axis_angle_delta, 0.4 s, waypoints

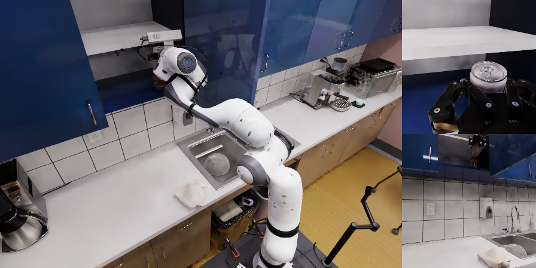R 760 105 826, 96 -13 -23, -14 -99 -1, 57. Camera -216 533 1200, 65 -44 -62, -56 -83 0

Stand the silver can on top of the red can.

position: 4.1 -0.3 1.0; rotation: -0.25 -0.95 0.19 2.5; gripper: 1.7
